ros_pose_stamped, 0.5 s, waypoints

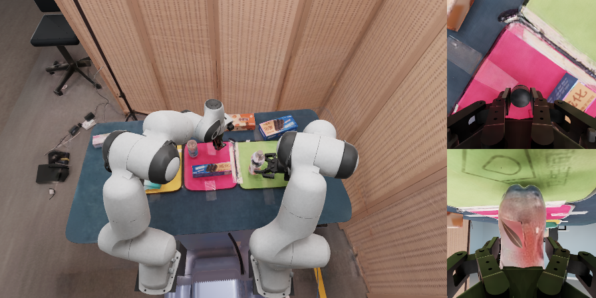R 430 -198 80, 16 94 -32, -99 16 -1, 61. L 527 15 102, -1 -2 -100, -75 -66 2, 26. Camera -122 -37 1183, 50 1 -86, 3 -100 0
right_pose: {position: {x: 0.4297, y: -0.1978, z: 0.0796}, orientation: {x: -0.526, y: 0.618, z: 0.375, w: 0.448}}
right_gripper: {position: 0.0614}
left_pose: {position: {x: 0.5271, y: 0.0147, z: 0.1019}, orientation: {x: 0.911, y: -0.412, z: 0.000, w: 0.010}}
left_gripper: {position: 0.0261}

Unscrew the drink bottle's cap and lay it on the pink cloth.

right_pose: {position: {x: 0.4296, y: -0.1978, z: 0.0797}, orientation: {x: -0.526, y: 0.617, z: 0.375, w: 0.448}}
right_gripper: {position: 0.0217}
left_pose: {position: {x: 0.5353, y: 0.0252, z: 0.0425}, orientation: {x: 0.908, y: -0.420, z: -0.003, w: -0.001}}
left_gripper: {position: 0.0003}
